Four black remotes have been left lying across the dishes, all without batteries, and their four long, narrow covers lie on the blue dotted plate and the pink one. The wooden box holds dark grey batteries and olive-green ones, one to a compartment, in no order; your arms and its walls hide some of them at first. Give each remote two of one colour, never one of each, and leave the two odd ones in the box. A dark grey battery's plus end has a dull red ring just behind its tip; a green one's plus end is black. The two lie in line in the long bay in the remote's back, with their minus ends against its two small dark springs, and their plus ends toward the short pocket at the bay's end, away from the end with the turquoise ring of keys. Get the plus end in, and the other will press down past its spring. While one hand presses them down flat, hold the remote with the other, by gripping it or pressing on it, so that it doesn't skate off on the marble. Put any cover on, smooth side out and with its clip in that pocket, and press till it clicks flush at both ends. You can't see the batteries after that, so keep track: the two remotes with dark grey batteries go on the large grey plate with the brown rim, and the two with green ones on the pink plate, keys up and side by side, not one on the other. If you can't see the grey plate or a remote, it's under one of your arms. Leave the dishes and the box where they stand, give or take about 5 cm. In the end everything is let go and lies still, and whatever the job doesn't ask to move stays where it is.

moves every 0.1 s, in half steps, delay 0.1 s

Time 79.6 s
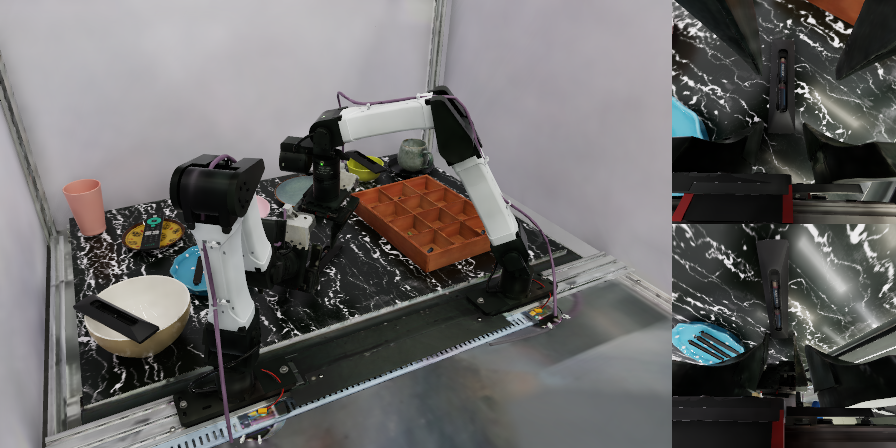C530 R494650494496599515591510459066 L483670486536546581591500459061

R528442557523490564500 L500478510
R522458575523490566500 L500464510
R521470576523488564500 L500436513
R516472574523486566500 L504408517
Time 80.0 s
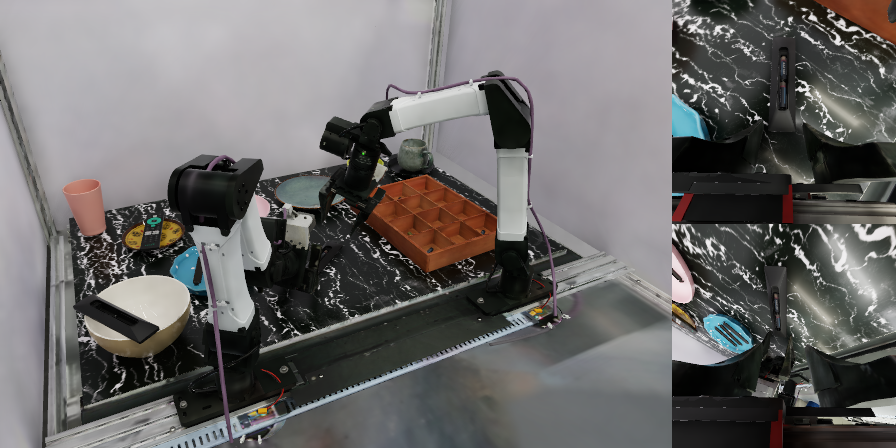C530 R505645503471593525585537461066 L482670483534552578592499460061

R511466568524484568500 L496390527502494499500
R513462567525482569500 L487370541502490499500
R512456565527480571500 L466382553496482498469
R513454564530478571500 L448406553489476499469
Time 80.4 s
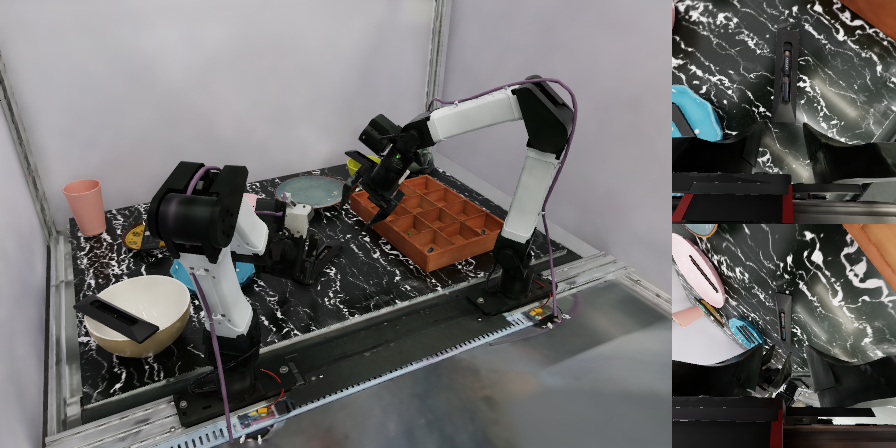C530 R512645512453583530575556464066 L479662484530560574593498465053

R515452563532478572500 L435434547482474500478
R517448559534476570500 L436448544480474501500
R518442557535476572500 L435450547480474501500
R520438556538474572500 L435446553484474503500
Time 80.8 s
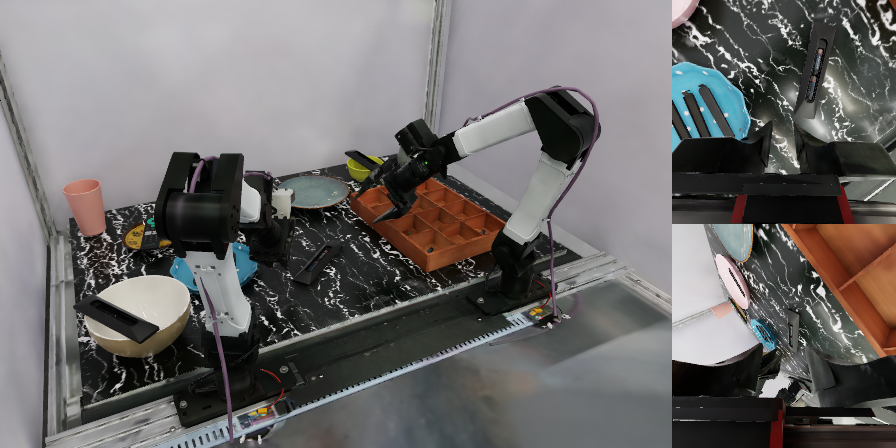C530 R519646523434566535558575468066 L467661485516576563598495480031

R523436554541474572500 L433442557485474504500
R528436550544474570500 L431442561485474504500
R529442546544474567500 L430444560487474506500
R533442540546474566500 L427446559487474506500
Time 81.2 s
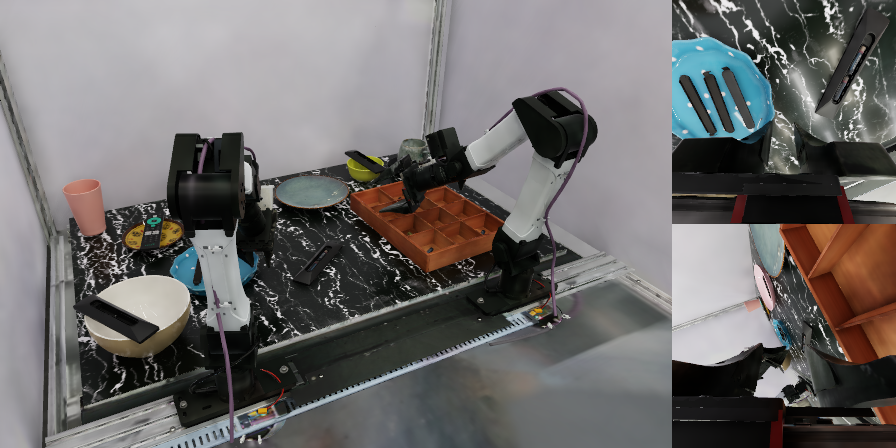C530 R526644534419543540535590475066 L456660488506588546600495496031

R519438520542476551500 L450448553498482504500
R520434512542476548500 L455450552501484504500
R521430506541478544500 L459454551504486505500
R526444507537480542500 L455452559505486506500
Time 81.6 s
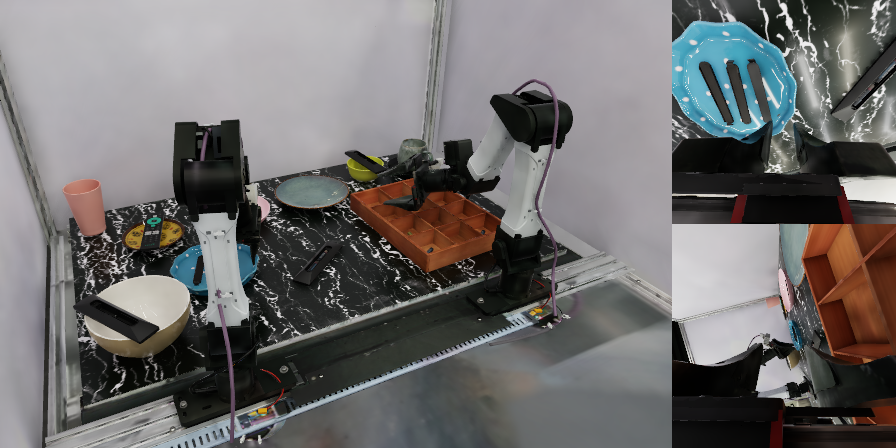C530 R530640542410520539516598486066 L449660488501595532600497505031

R528458500532484533500 L461452563511488507500
R516454485530484524500 L471460560512490506500
R508452475531486516500 L477466557515490506500
R504458473526488510500 L479470560517492505500
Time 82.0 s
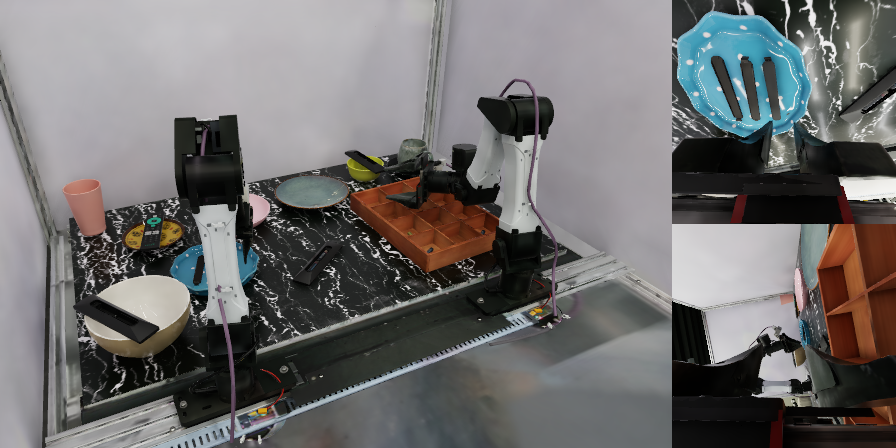C530 R532639545408508538504599490066 L445661489498597523599500511031

R507470477521490506500 L478472562519492505500
R505478478517492505500 L478468565522492505500
R506480479517492505500 L477468567522492505500
R506482482515494503500 L479468569522492505500
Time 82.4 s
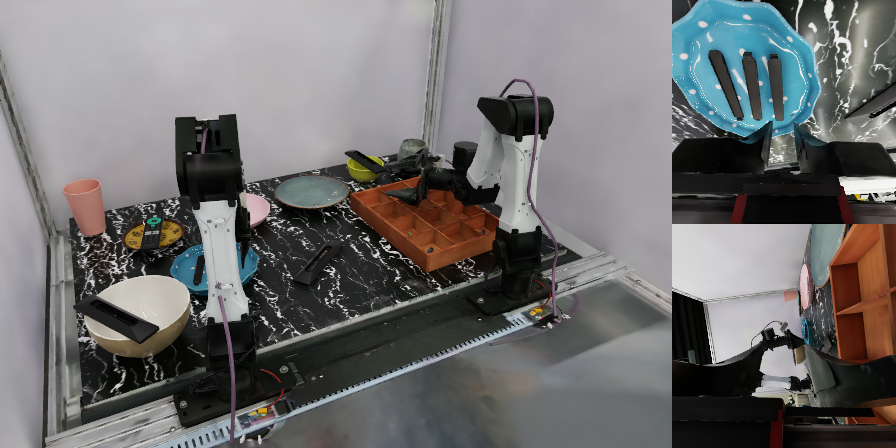C530 R532637543407505536503600494066 L443663488496598517599501514031

R507486487513496503500 L481464569525494505500
R504488492510498502500 L486460568528496506500
R502490496507500502500 L489456566529498504500
R500492500 L489456568529498504500
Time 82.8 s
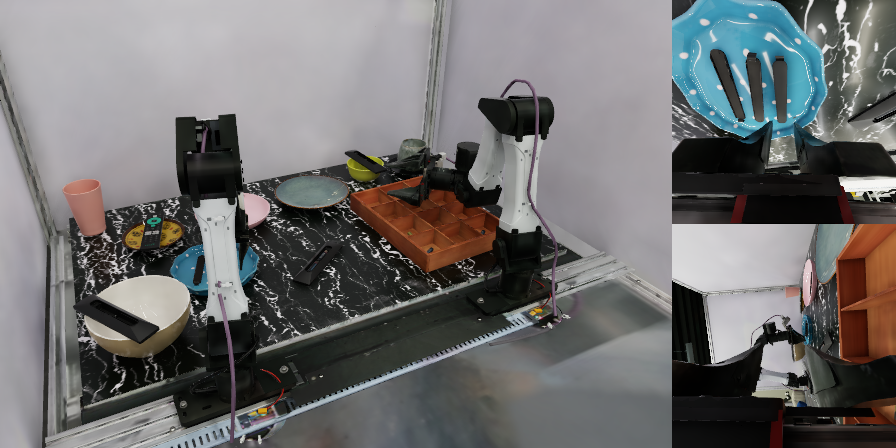C530 R533635541406502534501600499066 L442664488495599514599502516031

R500496503 L489456568531498503500
L489456568532498505500
L491462562529498504500
L493470549524500504500
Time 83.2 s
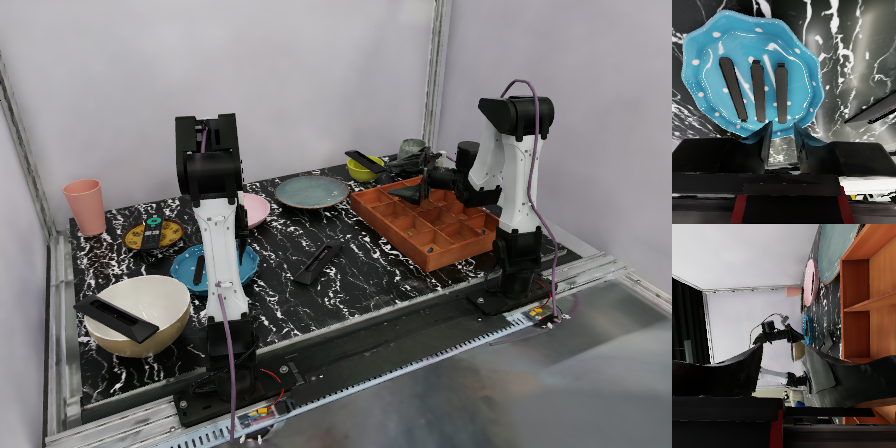C530 R533635541406501534501600500066 L441662493494598520599502517031

L495476538520500502500
L496480527514500501500
L499484514510500502500
L501488507
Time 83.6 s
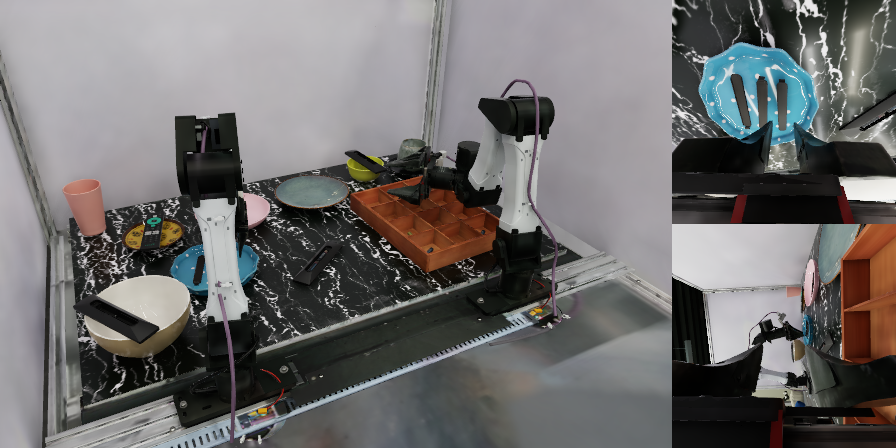C530 R533635541406501534501600500066 L441660496493596525598502517031

L501492502
hold
L502504496
L502504496
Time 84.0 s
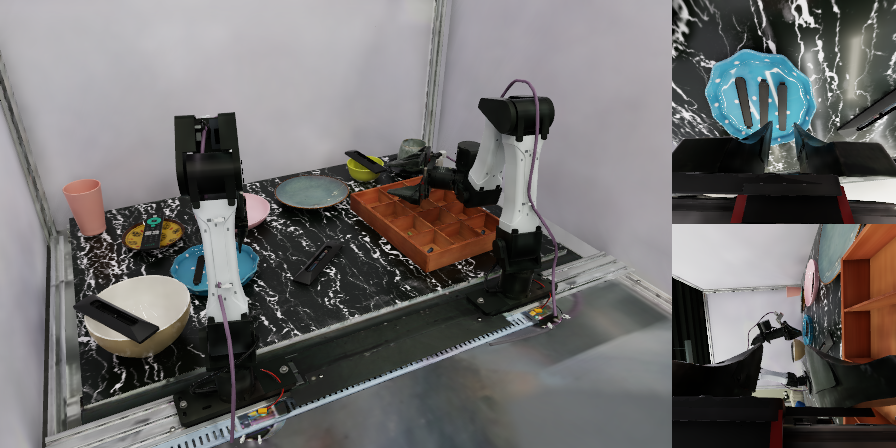C530 R533635541406501534501600499066 L441659497493596528598502518031

L502504496
L502504496
L502504496
L502504496
L499504496
L499504496
L499504496
L502504496
L497520497
L495534497
L495534497
L496546495
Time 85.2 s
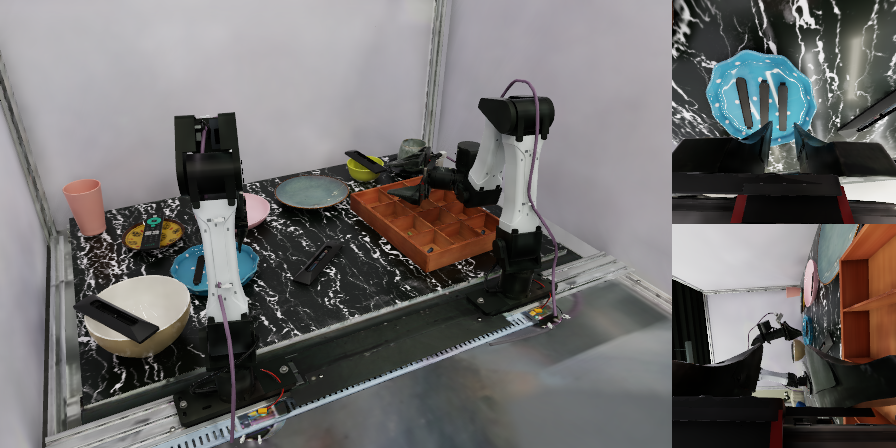C530 R533635542406501534501600499066 L441659497493596528598502518031

L496552495
L496552495
L496552495
L496548498
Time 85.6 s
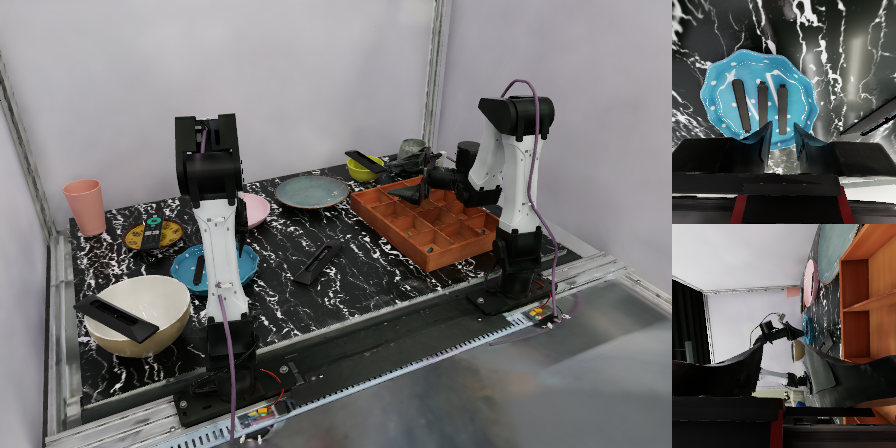C530 R533635542406501534501600499066 L441663497493596529598502518031

L496546498
L496546495
L497546493
L497544490
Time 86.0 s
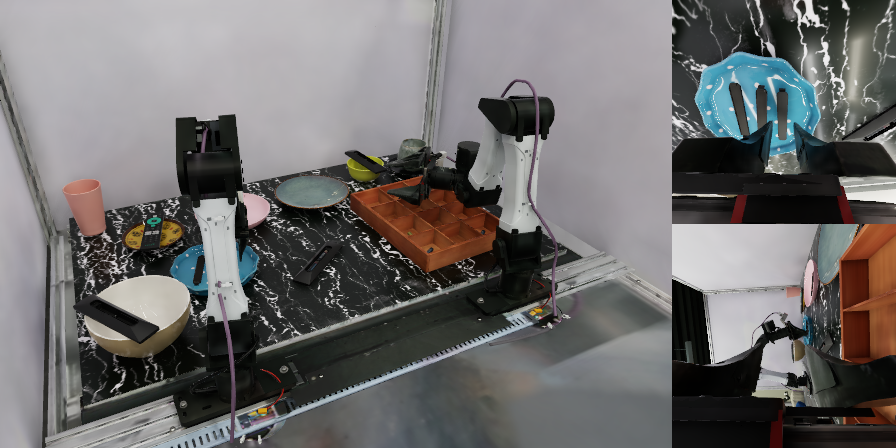C530 R533635542406501534501600499066 L440665498492595529598502518031

L497542487493502498500
L498536488493502498500
L497532490493500498500
L497530490493500498500
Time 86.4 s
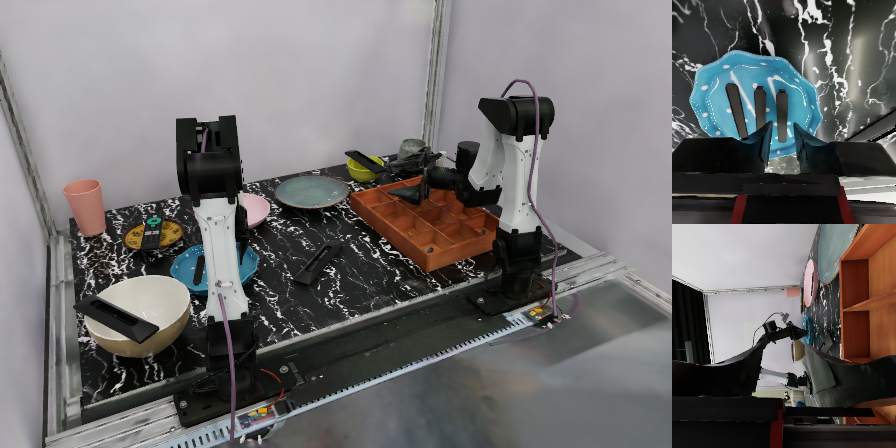C530 R533635542406501534501600499066 L441667497492595529598502518031

L497530490495502497500
L497530490495502497500
L498526491
L501516494
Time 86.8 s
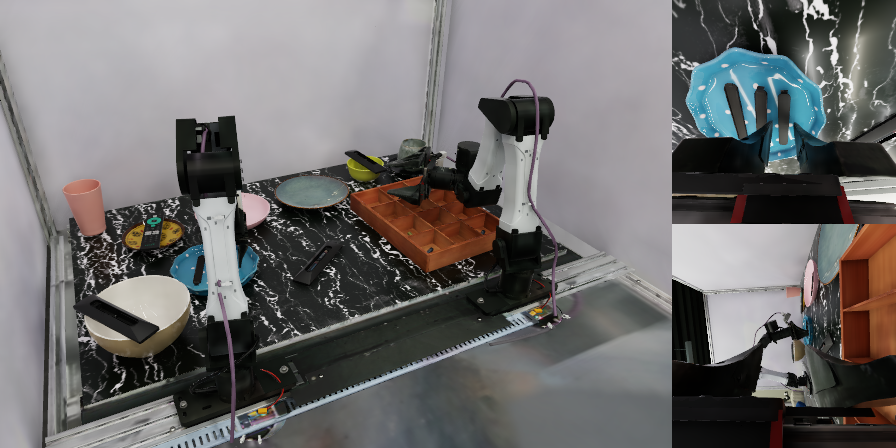C530 R533635542406501534501600499066 L440670496493596526598502519031

L503504500
L503504500
L503504500
L503504500
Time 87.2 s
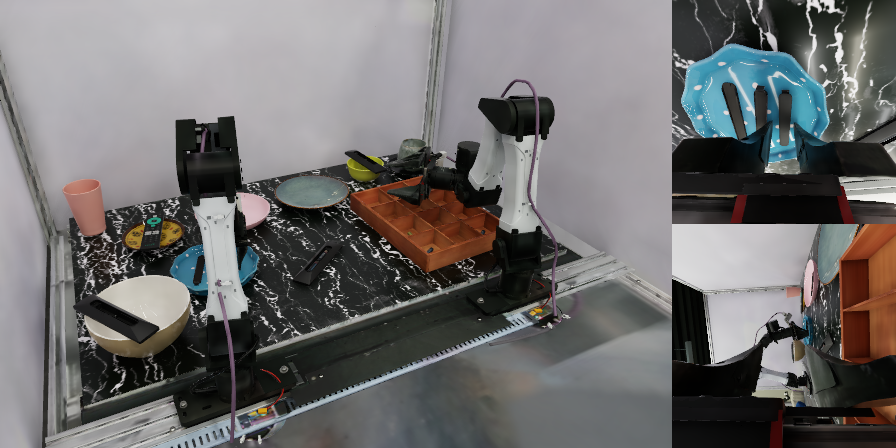C530 R533635542406501534501600499066 L440670496493596527598502518031

L503504500
L503504500
L503506500
L503504500
L503504500
L503504500
L502504499
L500502500
L500502500500502500476
L500502500500502500476
L499502498500500500483
L499502498498500501491
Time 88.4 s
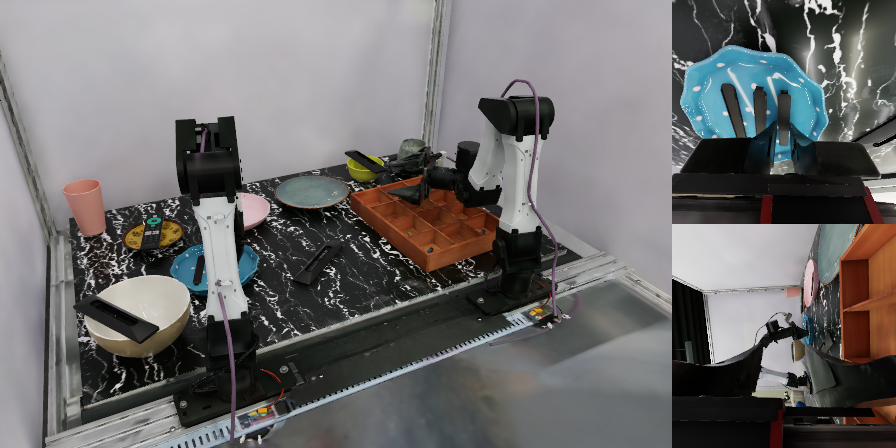C530 R533635542406501534501600499066 L440670496494596527598501518016

L499504498498500501491
L499504498498500501491
L497488500
L498474501
L498446504
L498418507
L514386511501510502490
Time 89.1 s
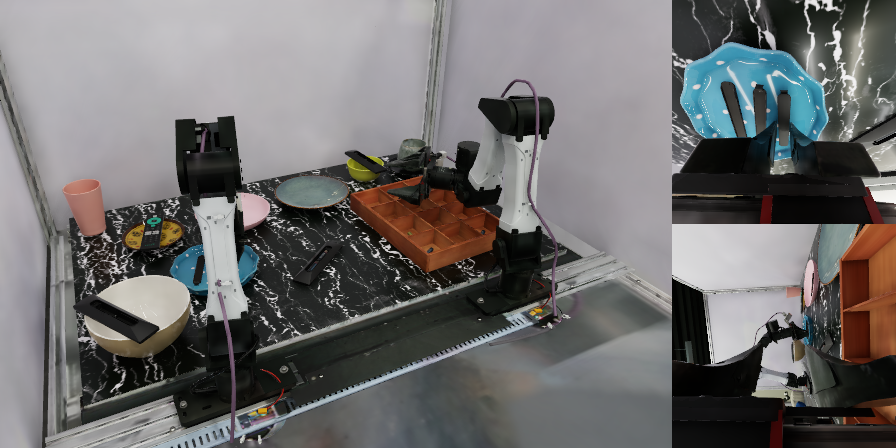C530 R533635542406501534501600499066 L440667497494597525598501518016

L533368509501518502490
L565394501498526501490
L588418498498530501490
L604444495497532500490
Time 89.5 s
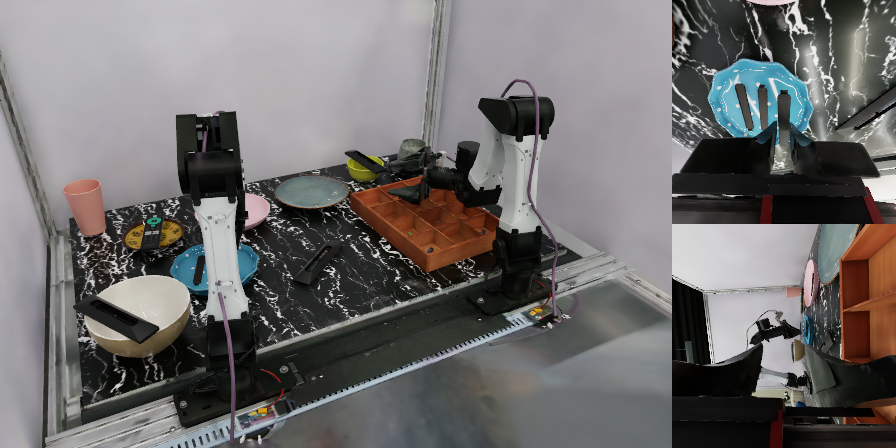C530 R533635542406501534501600499066 L447656500496597525600502507016

L603458496497530500490
L597458506501528502490
L596462510503526500490
L598470510503526500490
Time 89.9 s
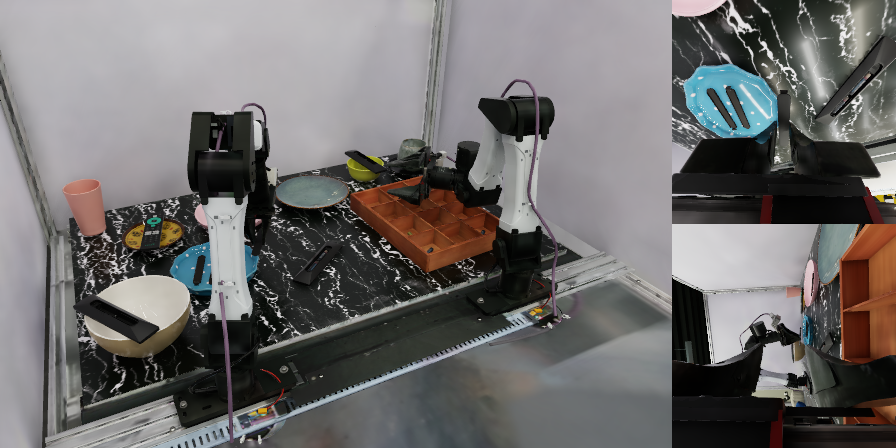C530 R533635542406501534501600499066 L462653500500597525600502491016

L596476510500526500490
L596482510497524500490
L596484510497524500490
L597486509497524500490
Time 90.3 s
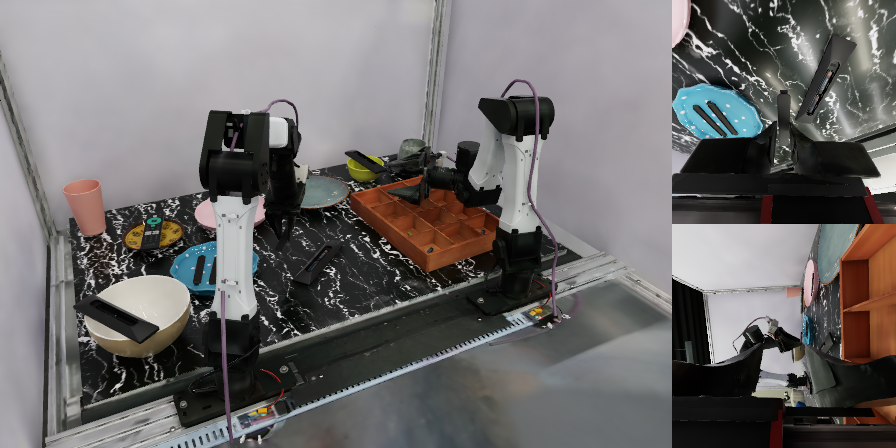C530 R533635542406501534501600499066 L477653503504597524597502477016

L597486506497524500490
L576508505498524501490
L552524501498522501490
L532534498498518501490
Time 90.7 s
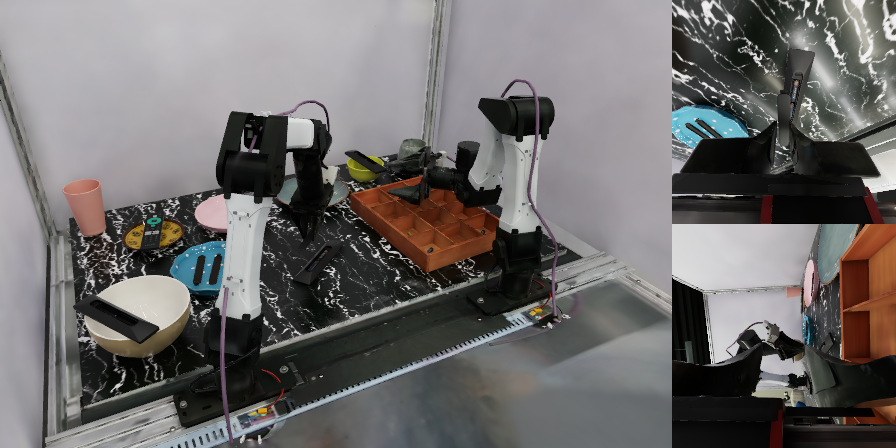C530 R533635542406501534501600499066 L488656503505597522594502466016

L524536501500516500490
L520530502502514499490
L518526503502510499490
L518518503503508497490
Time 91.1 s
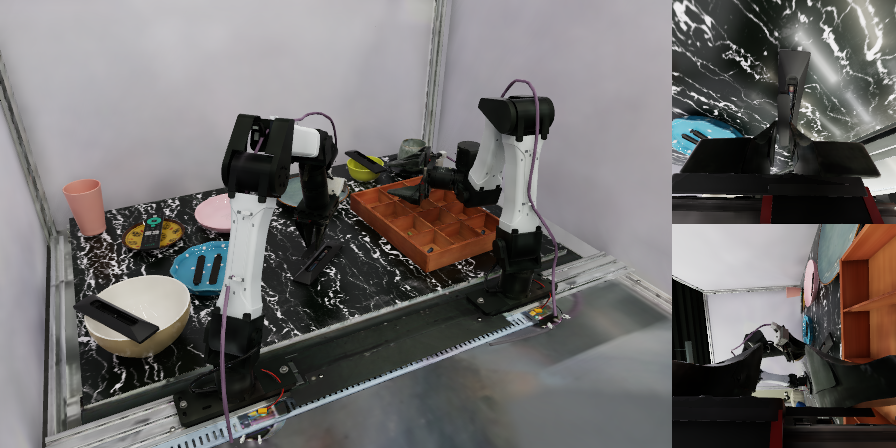C530 R533635542406501534501600499066 L488662503505598521592503462016

L518516500503506497490
L517514499502506496490
L516510497502506496490
L517510499502504496490
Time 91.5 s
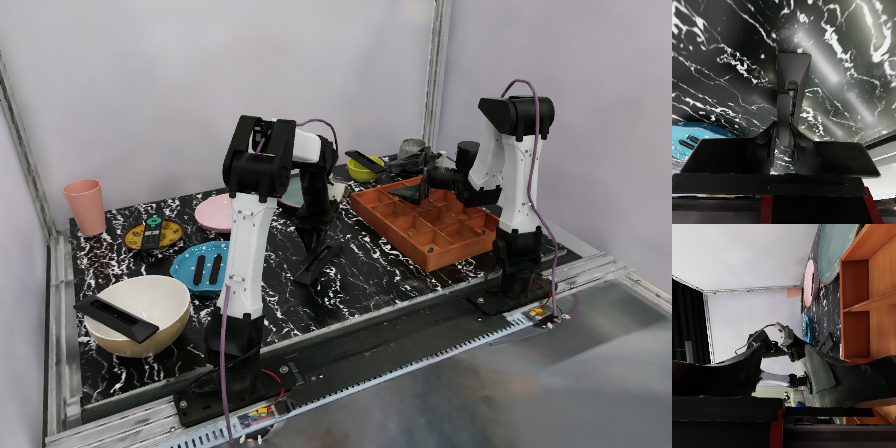C530 R533635542406501534501600499066 L488665504505598521592503461016

L517512499
L517510499
L516504497
L516500497
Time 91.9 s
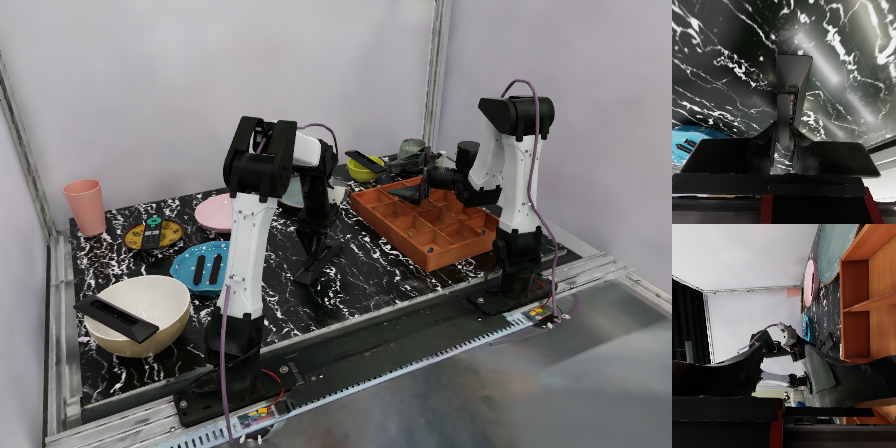C530 R533635542406501534501600499066 L488667504506597522592503461016

L516496497
L517496496
L516496495
L515496496
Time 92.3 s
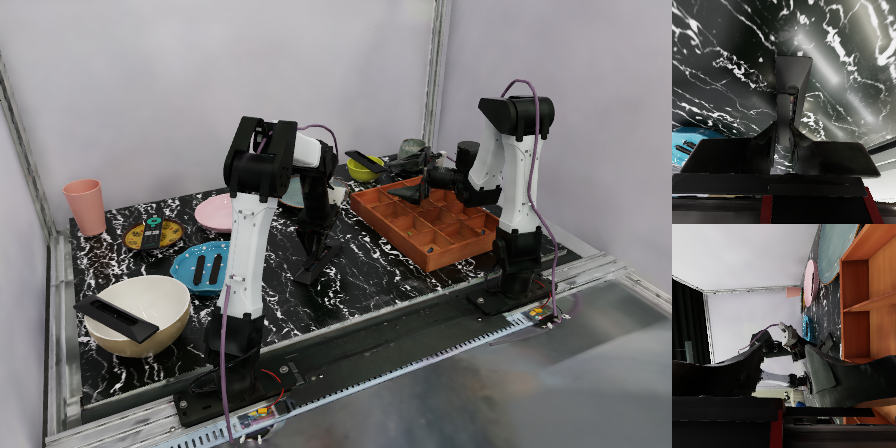C530 R533635542406501534501600499066 L489667504506597522592503460016

L510496497
L506496498
L502496499
L500496500
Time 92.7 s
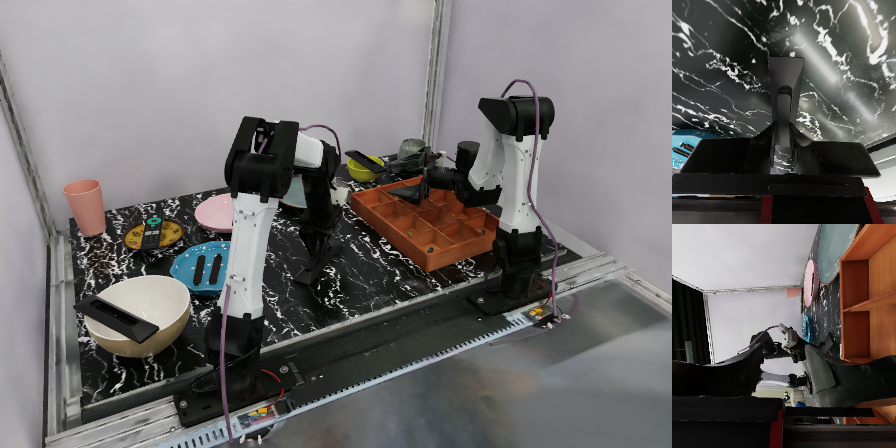C530 R533635542406501534501600499066 L490667503507597521591502459016

L500496500
L500496500
L500496500
L500496500
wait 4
L500500500
L502502499500502500490
L502502499
hold
hold
hold
L502502499500500500516
L501502502500500500516
L501500502500500500515
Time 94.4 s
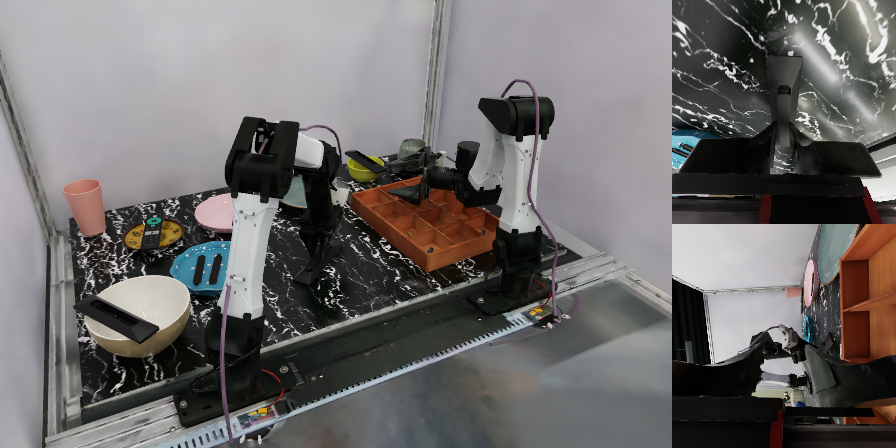C530 R533635542406501534501600499066 L490667503507597521591502459031

hold
hold
hold
hold
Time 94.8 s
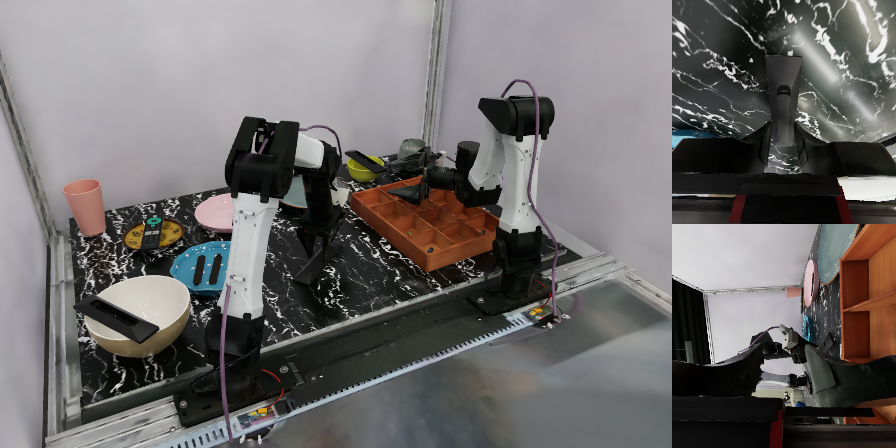C530 R533635542406501534501600499066 L490667503507597521591502459032

L501476502
L501452502
L501452502
L501458504
L504470512498500501475
L510474522495500504475
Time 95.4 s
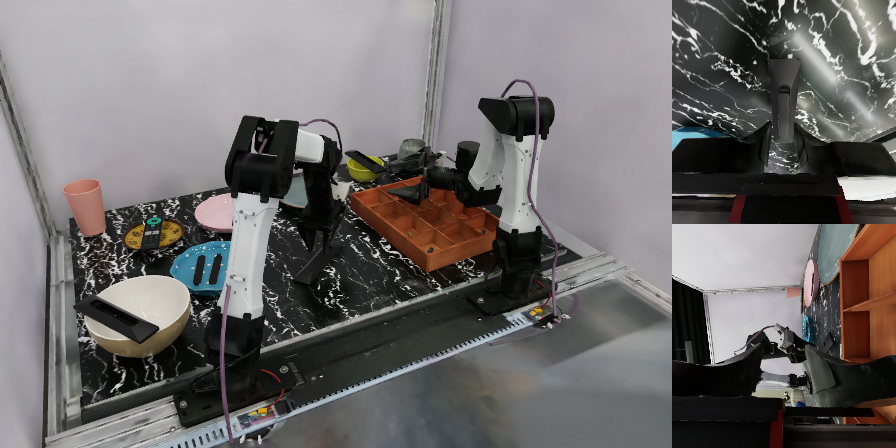C530 R533635542406501534501600499066 L491664504507598521591502459024

L516474539495500504483
L517490540489500506500
L510506528484500508500
L506508523479498509500
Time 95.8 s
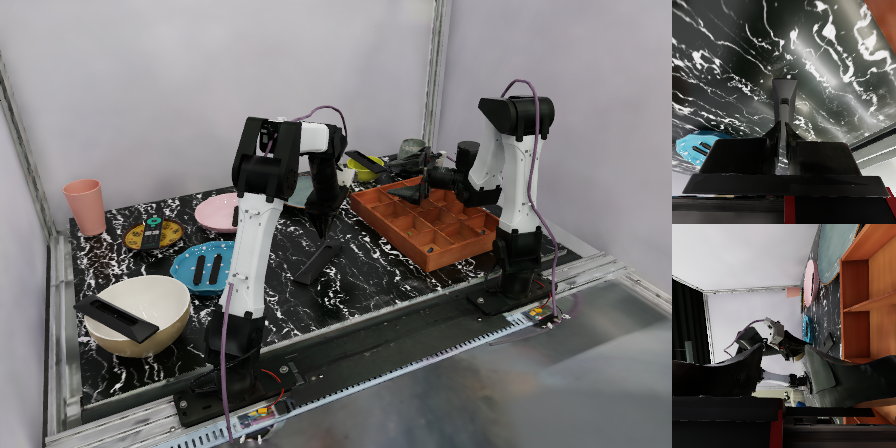C530 R533635542406501534501600499066 L495660514508597522591502458004

L501522507484498508500
L495536494485498507500
L491544479488498507500
L489548480489498506500
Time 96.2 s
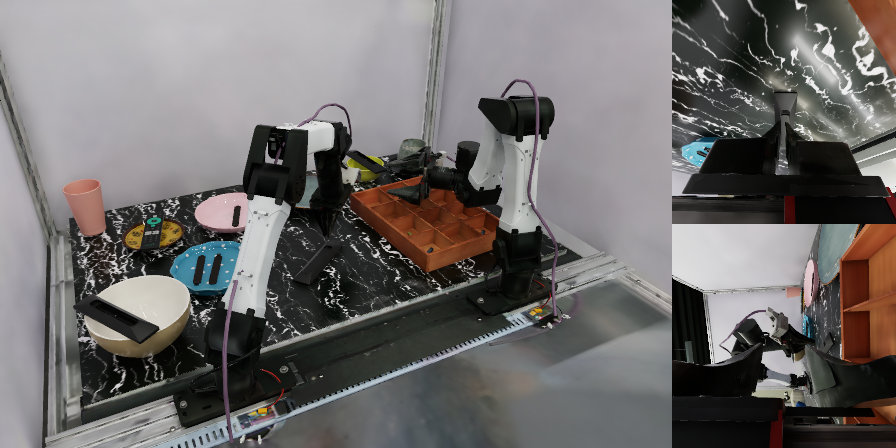C530 R533635542406501534501600499066 L496662515507598518591502458004

L493544485491498505500
L495534494495498504500
L497528500
L496530498
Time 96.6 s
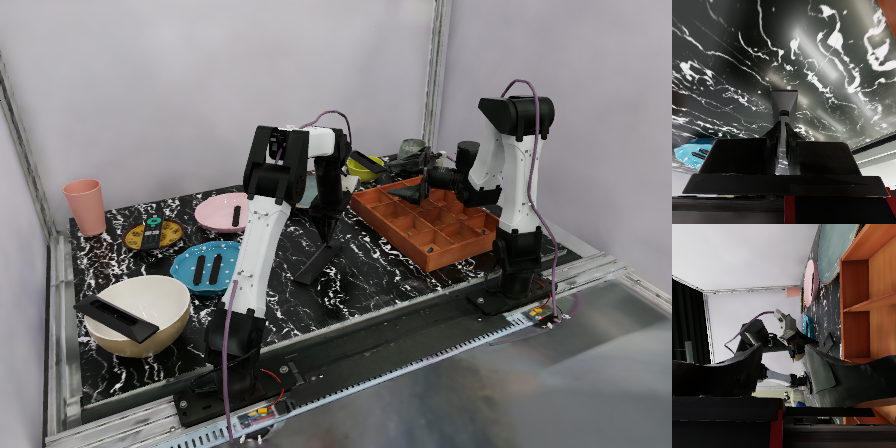C530 R533635542406501534501600499066 L496665515506598517591501458004

L493546488491498505500
L489562480485498507500
L486584470478498510500
L483600463472498513500
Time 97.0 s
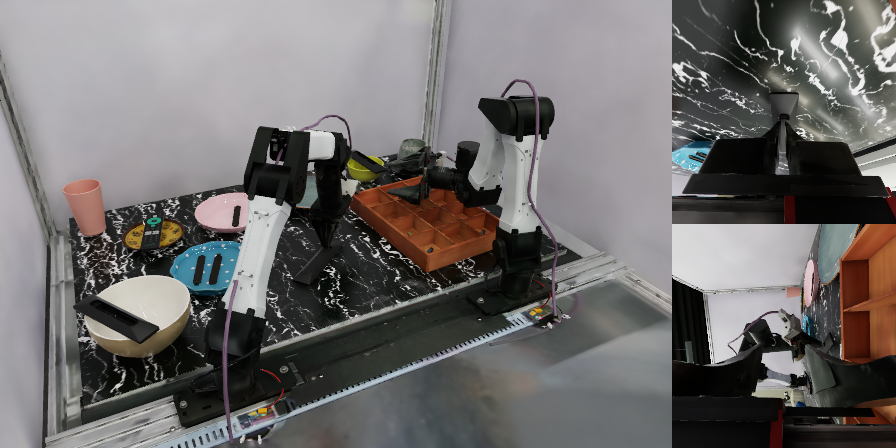C530 R533635542406501534501600499066 L495669514505599514591501458004

L483592463473498511500
L482600458472498513500
L482600458472498513500
L482600458472498513500
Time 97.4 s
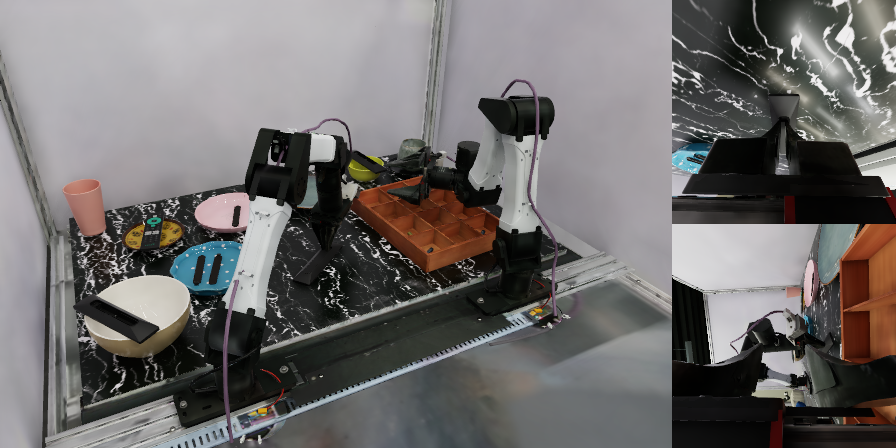C530 R533635542406501534501600499066 L495669514505599514591501458004

L486570470482498509500
L490540485489498506500
L492524491494498505500
L496510498500498503500
L495510497
L495512497
L495512497
L495512497
L495512497
L495512497
L495512497
L496512495
L496512495
L496512495
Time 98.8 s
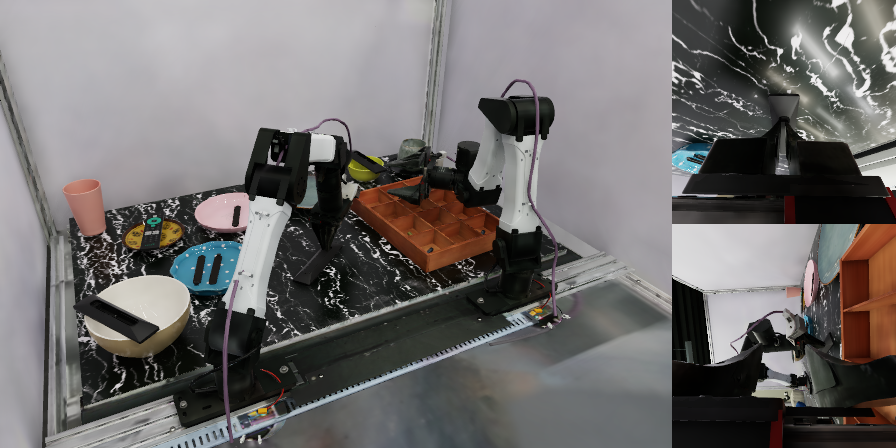C530 R533635542406501534501600499066 L495669514505599514591501458004

L496512495
L496512495
L496512495
L499508498
L500502500500500500500
L500472500
L500442500
L500440500
L498440501
L484460467
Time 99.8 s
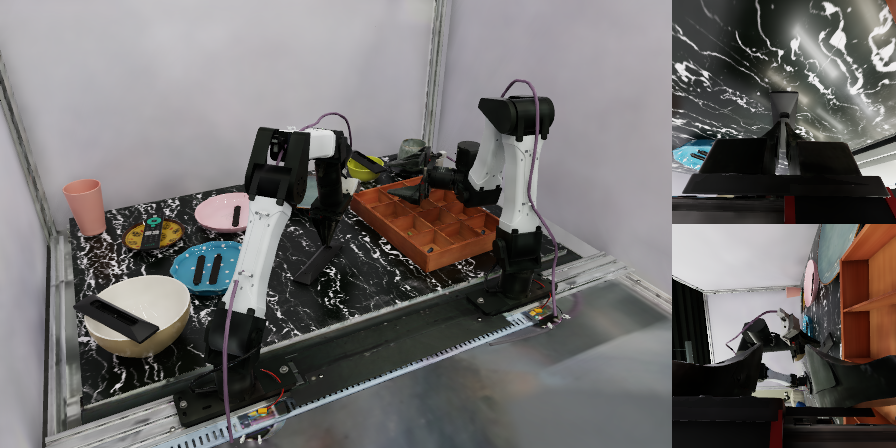C530 R533635542406501534501600499066 L496664515506599516591501458004

L468472436
L463472422
L462458431507498499500
L464452447516498497500
